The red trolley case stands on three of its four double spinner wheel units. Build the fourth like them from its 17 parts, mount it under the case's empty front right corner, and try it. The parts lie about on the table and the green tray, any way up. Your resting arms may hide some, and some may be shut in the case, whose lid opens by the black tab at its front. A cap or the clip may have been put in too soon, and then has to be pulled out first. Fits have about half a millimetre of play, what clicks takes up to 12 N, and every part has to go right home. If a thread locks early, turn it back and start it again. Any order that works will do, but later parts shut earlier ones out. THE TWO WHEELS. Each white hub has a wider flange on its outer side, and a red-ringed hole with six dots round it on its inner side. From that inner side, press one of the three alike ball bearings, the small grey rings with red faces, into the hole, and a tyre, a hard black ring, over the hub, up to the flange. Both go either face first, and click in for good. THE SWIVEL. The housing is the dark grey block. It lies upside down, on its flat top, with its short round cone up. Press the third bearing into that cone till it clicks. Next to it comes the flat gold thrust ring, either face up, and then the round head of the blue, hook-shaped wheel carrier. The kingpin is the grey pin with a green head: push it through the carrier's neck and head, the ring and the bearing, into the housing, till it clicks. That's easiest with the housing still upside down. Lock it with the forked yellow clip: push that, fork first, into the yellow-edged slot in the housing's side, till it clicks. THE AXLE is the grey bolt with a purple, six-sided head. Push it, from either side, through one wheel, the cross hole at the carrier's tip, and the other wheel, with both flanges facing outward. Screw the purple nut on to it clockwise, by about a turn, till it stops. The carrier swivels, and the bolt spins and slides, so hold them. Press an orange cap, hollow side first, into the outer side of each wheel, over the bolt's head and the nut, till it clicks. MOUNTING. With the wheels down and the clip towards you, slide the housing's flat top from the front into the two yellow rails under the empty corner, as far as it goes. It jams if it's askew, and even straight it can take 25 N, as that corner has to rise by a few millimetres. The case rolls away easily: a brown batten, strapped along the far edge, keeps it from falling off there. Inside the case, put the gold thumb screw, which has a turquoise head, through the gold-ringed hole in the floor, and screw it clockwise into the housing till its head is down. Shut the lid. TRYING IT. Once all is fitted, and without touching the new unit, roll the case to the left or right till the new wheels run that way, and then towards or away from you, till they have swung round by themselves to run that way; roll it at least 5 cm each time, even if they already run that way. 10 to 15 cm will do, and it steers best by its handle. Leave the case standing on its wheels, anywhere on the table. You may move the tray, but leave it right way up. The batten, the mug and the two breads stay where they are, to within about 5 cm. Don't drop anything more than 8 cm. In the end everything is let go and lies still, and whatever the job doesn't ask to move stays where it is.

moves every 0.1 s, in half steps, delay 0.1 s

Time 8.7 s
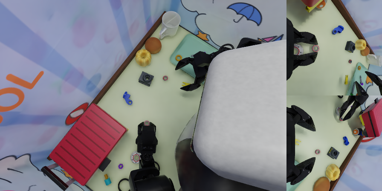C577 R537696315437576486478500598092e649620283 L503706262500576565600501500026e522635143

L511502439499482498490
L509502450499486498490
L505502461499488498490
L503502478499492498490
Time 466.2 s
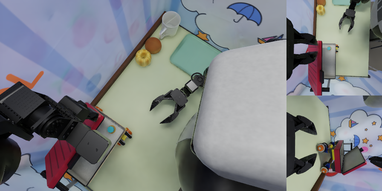C577 R510694268423517438437500578069e631641293 L459632259508599494443499418021e454544185

hold
hold
hold
hold
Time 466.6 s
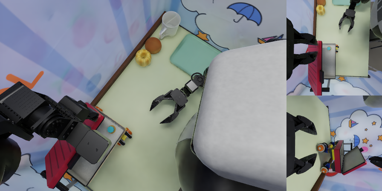C577 R510694268423517438437500578069e631641293 L459632259508599494443499418021e454544185

hold
hold
hold
hold
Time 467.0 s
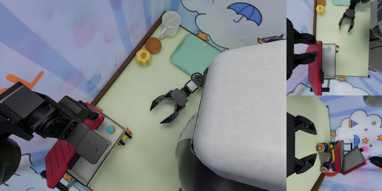C577 R510694268423517438437500578069e631641293 L459632259508599494443499418021e454545186

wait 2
L497516500
L494532502
L507544492
L521548484
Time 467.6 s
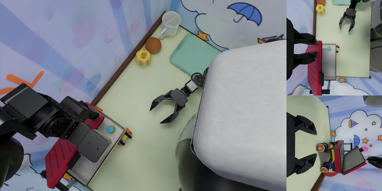C577 R510694268423517438437500578069e631641293 L458636260508599494443500418021e454546186

L532548476
L532550473
L535550473
L533552474
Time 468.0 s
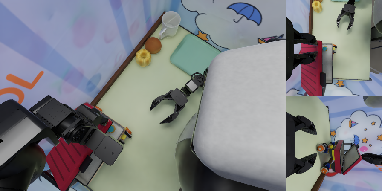C577 R510694268423517438437500578069e631641293 L465646256508600494443500418021e453549184

L530556477
L527558479
L521558481
L516552485
